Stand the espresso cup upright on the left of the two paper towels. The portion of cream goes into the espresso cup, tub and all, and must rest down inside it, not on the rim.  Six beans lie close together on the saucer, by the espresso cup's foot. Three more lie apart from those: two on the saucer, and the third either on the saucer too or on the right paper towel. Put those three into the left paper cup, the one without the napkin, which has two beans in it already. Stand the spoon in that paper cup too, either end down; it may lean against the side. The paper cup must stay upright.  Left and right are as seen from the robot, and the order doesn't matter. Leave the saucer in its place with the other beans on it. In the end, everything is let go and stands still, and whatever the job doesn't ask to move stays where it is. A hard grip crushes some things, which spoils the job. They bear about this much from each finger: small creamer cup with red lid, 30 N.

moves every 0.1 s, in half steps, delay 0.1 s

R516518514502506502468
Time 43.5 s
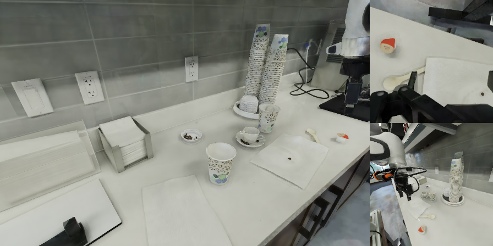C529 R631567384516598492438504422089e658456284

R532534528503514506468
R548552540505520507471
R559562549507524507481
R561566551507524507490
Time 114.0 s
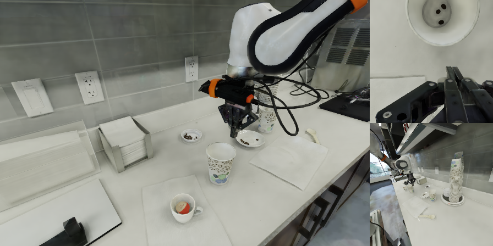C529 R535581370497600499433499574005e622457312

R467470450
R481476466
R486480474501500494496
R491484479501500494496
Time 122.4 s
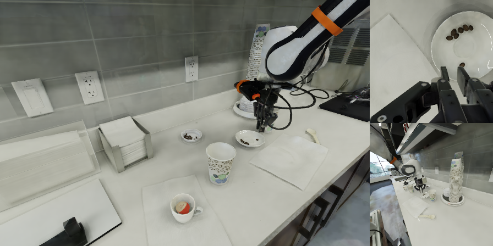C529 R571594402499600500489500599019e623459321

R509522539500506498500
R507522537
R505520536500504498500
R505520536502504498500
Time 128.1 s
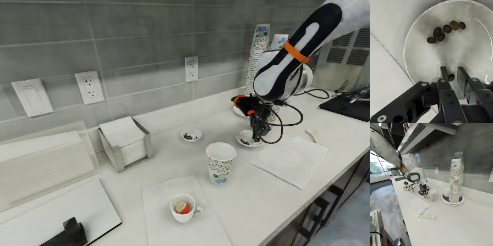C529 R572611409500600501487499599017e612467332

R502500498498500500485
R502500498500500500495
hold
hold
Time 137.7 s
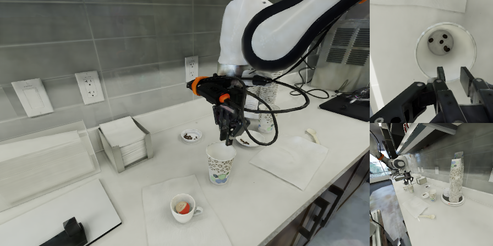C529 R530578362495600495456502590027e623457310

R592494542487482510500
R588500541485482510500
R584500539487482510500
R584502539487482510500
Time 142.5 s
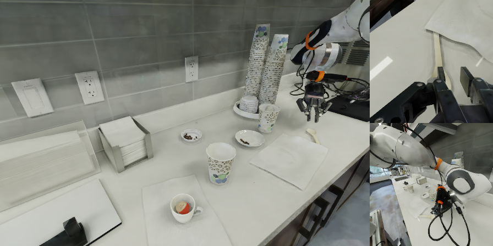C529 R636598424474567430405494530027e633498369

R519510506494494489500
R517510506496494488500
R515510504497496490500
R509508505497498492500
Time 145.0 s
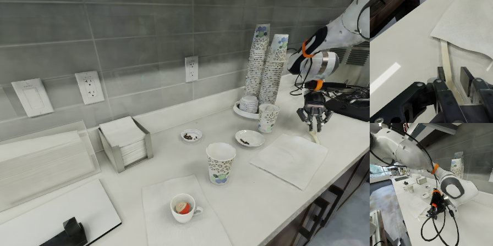C529 R635605413479564427404501529027e629495367

R498522486506498501500
R498520488506498501500
R499516492506498501500
R497514494506498501500
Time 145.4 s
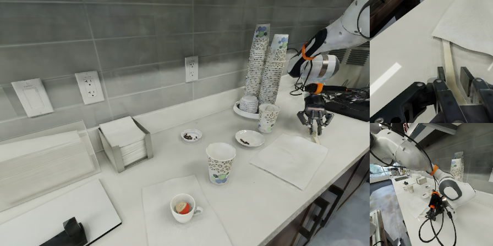C529 R635607412479565427404501529027e629495367

R497514496506498503500
R497514496506498503500
R498516498506498503500
R496514499506498503500
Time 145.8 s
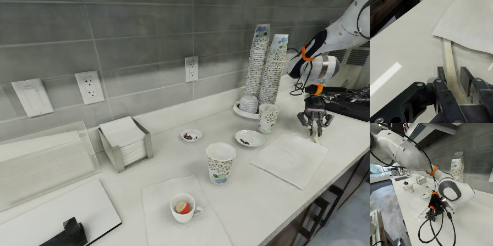C529 R635608411479565427404502529027e629495367

R496512499506498503500
R496510499506498503500
R496510499506498503500
R496510499506498503500
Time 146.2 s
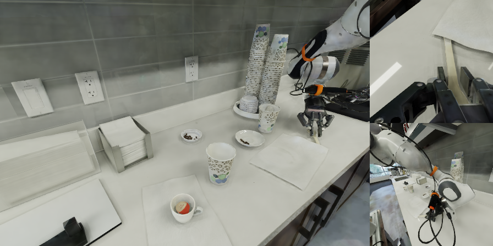C529 R635609411479565427404502529027e628495367

R496506499504498503500
R496502499
R496498499
R496496501
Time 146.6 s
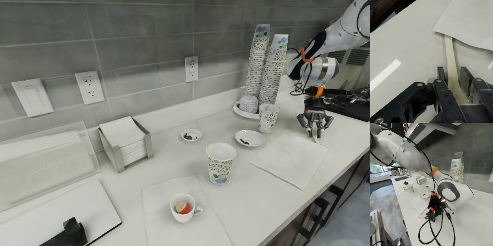C529 R635610411480566428404500528027e628494367

hold
hold
hold
hold
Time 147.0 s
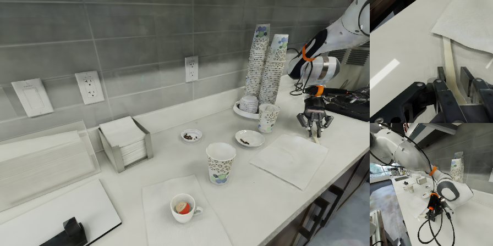C529 R635609411479566428404499528027e628494366

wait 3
R502502502500500500474
R502500502500500500474
R502500502500500500477
R502500502500500500487
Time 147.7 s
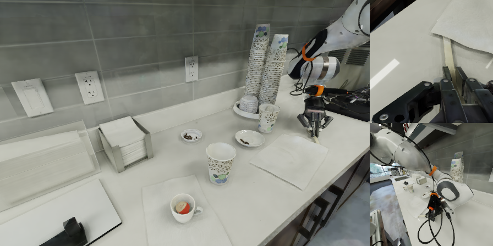C529 R635609411479566428404499528011e628494366

R502500502500500500489
R500500500500500500490
R500500500500500500490
hold
R507476525
R514454549
R498420534511488505491
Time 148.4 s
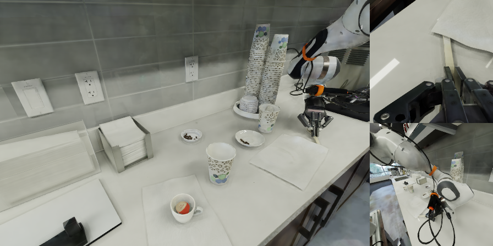C529 R635608413479567429404499528010e628492365

R483396510519478508491
R450390470526468511491
R421390438532464510491
R413410423532466510491
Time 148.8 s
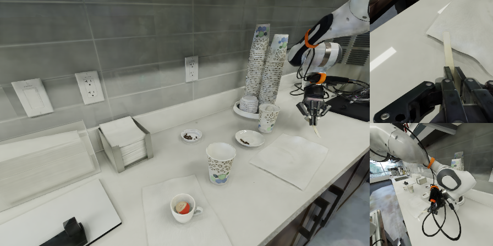C529 R631597417481573434402492519010e628486360

R416428416529468508491
R429444419527472509491
R436454424525474509491
R438458429525474509491
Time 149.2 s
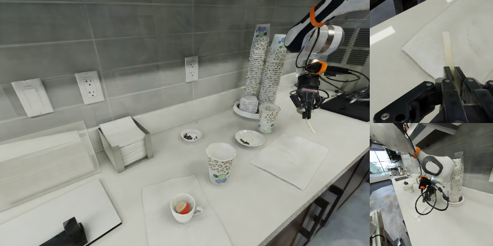C529 R617586408486581443401485503010e626470344

R441460435525476507491
R438460440525476507491
R436458442525476507491
R439460447525476505491
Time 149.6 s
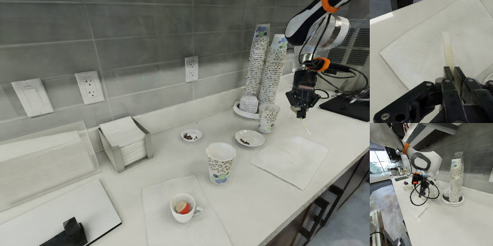C529 R605581401488586451403480490010e630462331

R437462450527476505491
R435464452527478505491
R440466455525480505491
R440466455525480503491
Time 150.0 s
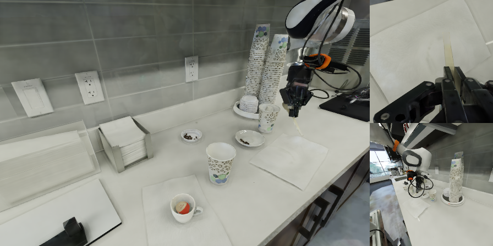C529 R592575393488591461406477473010e634457319

R438466456527480503491
R442470461525484503491
R439470462525484503491
R437470462527482503491
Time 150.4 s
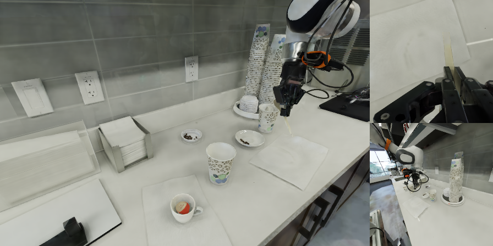C529 R582572388487594469410476463010e638455312

R445474467524484501491
R441474465525484503491
R437474466525484503491
R448478472523486503491
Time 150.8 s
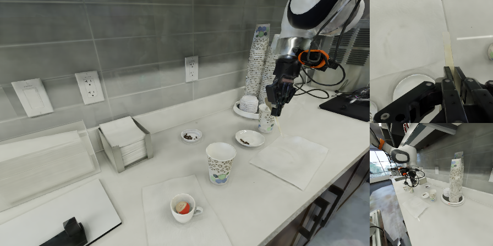C529 R571568383486597478416477452010e641454306

R444478471525486503491
R438476472525484503491
R449480476522488501491
R442480473523486503491
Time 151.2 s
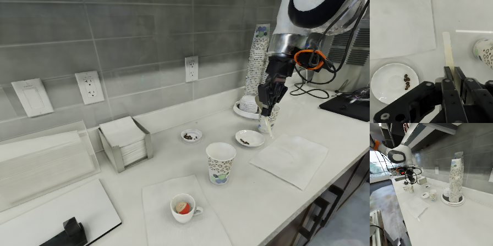C529 R559565377484598487422479441010e642454302

R436480474525484503491
R451484480520488501491
R445482477521488503491
R438482476523486505491
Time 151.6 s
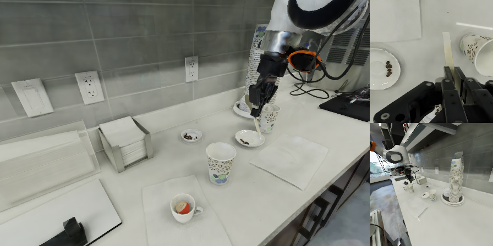C529 R551563374482598494427482434010e642454300

R453486482519490504491
R447486479520488501491
R441486477523486503491
R430486477525484505491
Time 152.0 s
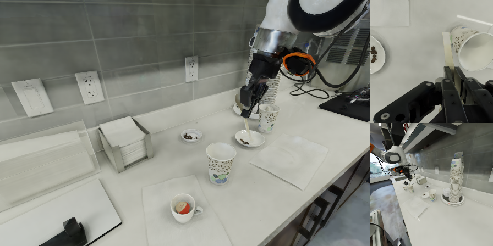C529 R542562370478598500433486427010e642454299

R426488473523484505491
R426492475523484505491
R431498481521486503491
R448502489516490502491
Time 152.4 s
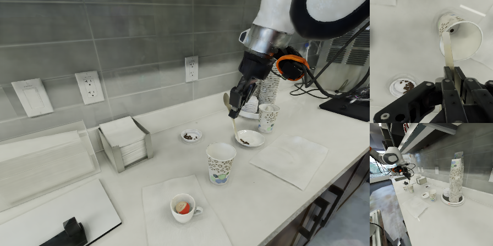C529 R532559365474596509441491420010e641454299

R455506492514492500491
R457504498512494500491
R459504497510494501491
R461502497510496501491
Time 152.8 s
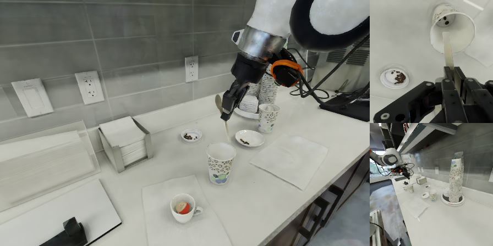C529 R526559363472595513445495417010e639454299

R464502499508496501491
R466500500508498501491
R466500500508498501491
R466500500508498501491
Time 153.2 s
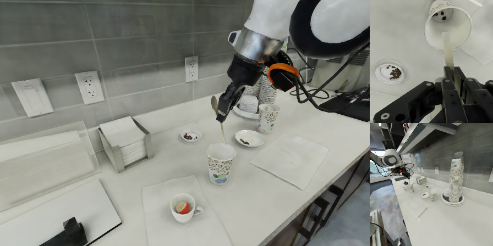C529 R523560362470594515447497415010e638454299

R466500500506498501491
R470500502
R476500505
R479500507
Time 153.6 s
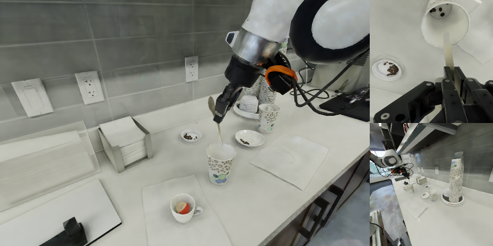C529 R521560361469594516449498414010e637454299

R481500507
R481498507
R481498507
R482500504
R486502504
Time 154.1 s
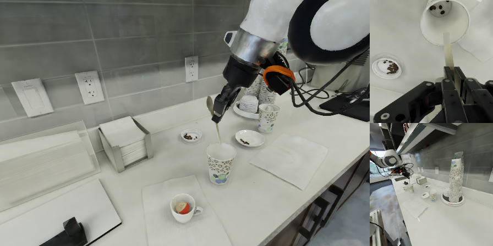C529 R520560361469594517448499414010e636454300

R493502505
R499500504
R503498504
R504498501
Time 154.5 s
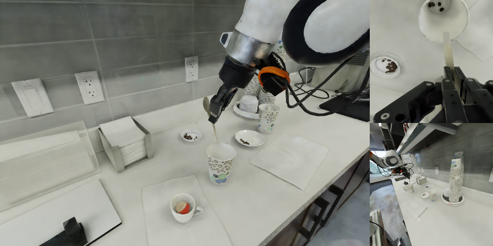C529 R518560361469594517448499414010e634454301

R504498501
R504498499
R504498499
R504498499
R504498497
R504498497
R504498497
R504498499
R504498499
R508522497
R509546495
R511568492
R511582492
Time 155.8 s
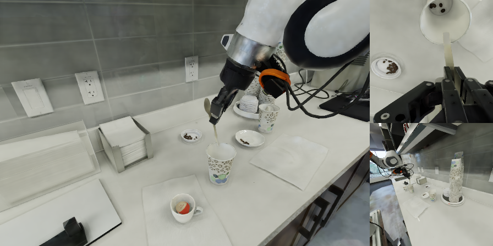C529 R519562361469594518448499414010e634454301

R509586493
R505586495
R502562498
R502556498
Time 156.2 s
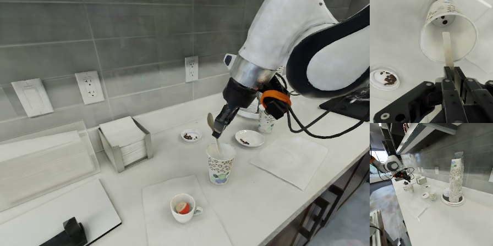C529 R521573360470594518449500414010e630455304

R500550498
R502546498
R502546498
R500542498
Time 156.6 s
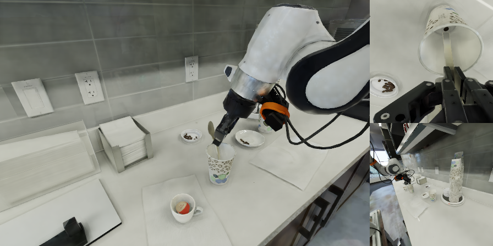C529 R522579360470594518449500414010e627455306

R500538498
R500534498
R500530498
R500528498
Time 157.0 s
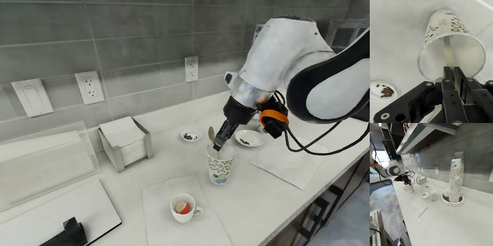C529 R522583360470594518449500414010e625456308

R500528500
R500528500
R500524500
R500518500
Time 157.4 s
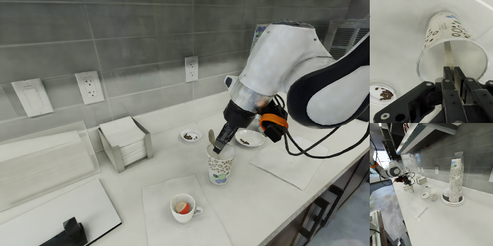C529 R522585359470594518449500414010e624456308

R500514500
R500512500
R500512500
R500512500
R500512500
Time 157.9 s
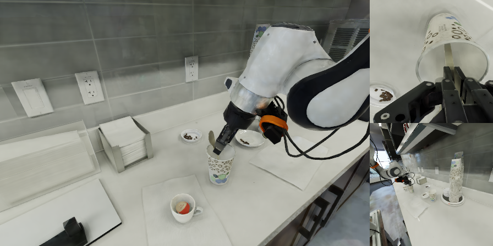C529 R522586359469594518448499414010e623457309

R500508502
R500504502
hold
hold
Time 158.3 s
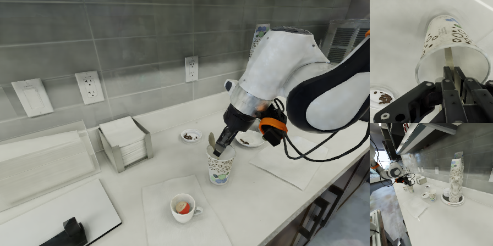C529 R522587359470594518448499414010e622457310

hold
hold
R500498502502500500517
R498498502502498500517
R498498500500500500516
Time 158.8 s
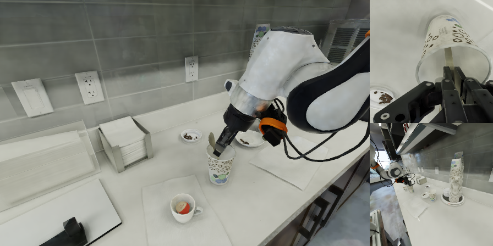C529 R522587359470594518448500414015e622457310

R500498500500500500507
R507470495
R515440490
R522404485
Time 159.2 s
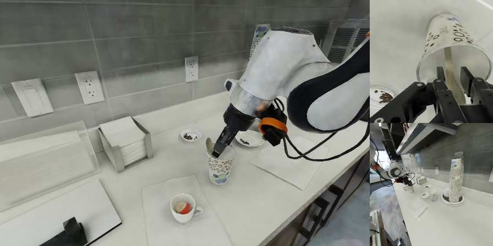C529 R522586360469593518448500415027e623457309

R529378478
R529380474
R529394474
R523434477497496496500
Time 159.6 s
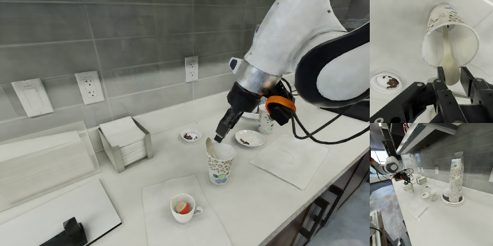C529 R523572359469593520447500415027e632454302

R520468481497496496500
R514492484496494497500
R512502486496494497500
R512504486496494497500
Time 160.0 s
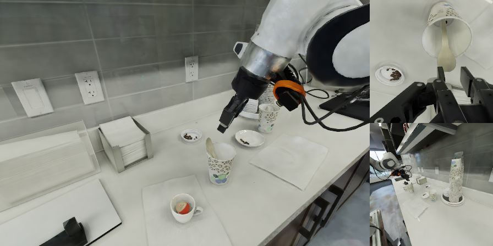C529 R525565359469593520447500415027e638454298

R510502487496496497500
R508500487
R507498491
R505496495
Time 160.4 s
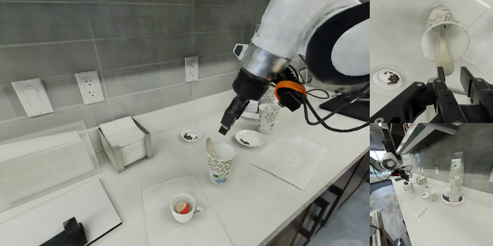C529 R526566357470594518448500415027e638454298

R504496499
hold
hold
hold
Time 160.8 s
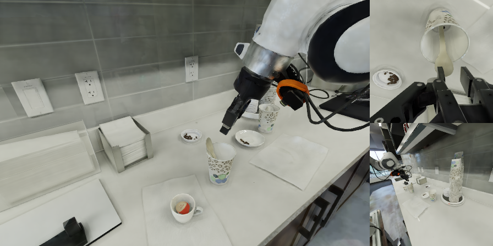C529 R526565357470594518448499414027e639454298

hold
R498502500500500500540
R498500500500500500540
R498500500500500500540
